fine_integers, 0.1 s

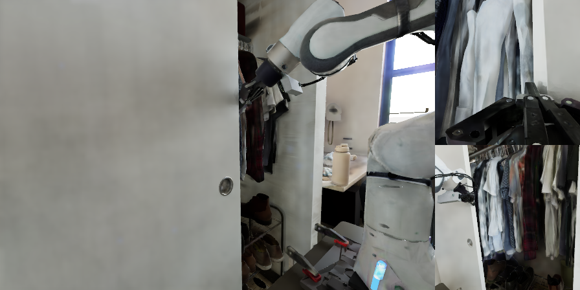R 396 121 465, 76 19 -62, -27 96 -4, 0. Camera -63 568 400, 79 -60 -12, -60 -80 -3
39620,12078,46530,-3299,22231,1079,21

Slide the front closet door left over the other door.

40016,19131,46354,-3134,22536,1504,4
